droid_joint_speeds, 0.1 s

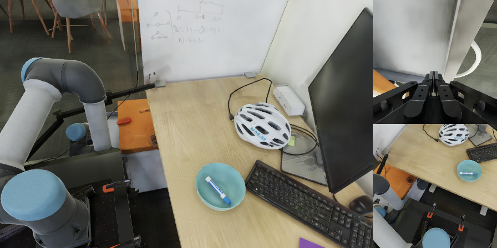R joints -112 -11 110 -234 -87 162, 610 -83 -244, 67 -20 -71, 10 98 -18, 1. Camera -326 -231 740, 62 -28 -73, -32 -94 8

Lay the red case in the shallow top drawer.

[-0.04, -0.02, 0.01, -0.09, 0.02, -0.01, 0.52]
